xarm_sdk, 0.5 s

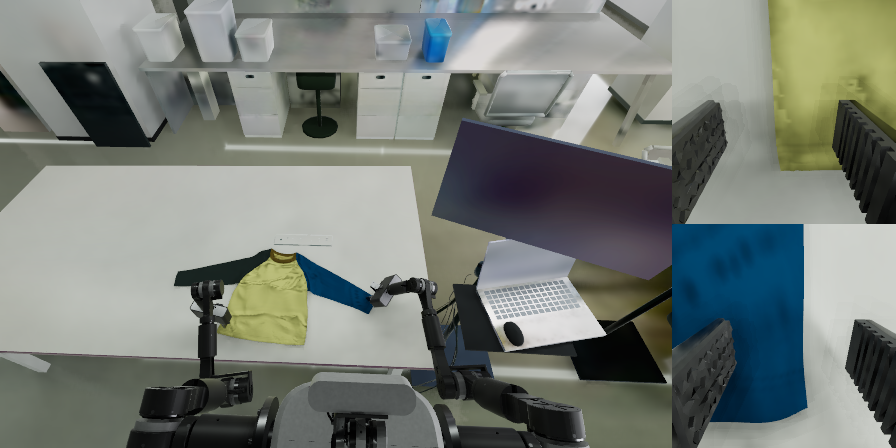R 623 -90 30, 29 47 -83, 85 -52 0, 51. L 467 557 25, 0 0 -100, -20 -98 0, 50. Camera -71 23 1336, 64 4 -77, 4 -100 -1
right.set_servo_cartesian([622.6, -90.3, 29.6, 179.9, -33.9, 58.5])
right.set_gripper_position(538)
left.set_servo_cartesian([467.1, 557.4, 24.6, -179.8, -0.1, -11.8])
left.set_gripper_position(530)

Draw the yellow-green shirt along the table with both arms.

right.set_servo_cartesian([622.4, -90.4, 24.3, 179.4, -33.8, 58.6])
right.set_gripper_position(533)
left.set_servo_cartesian([465.7, 557.0, 18.4, -179.8, 0.2, -11.7])
left.set_gripper_position(529)
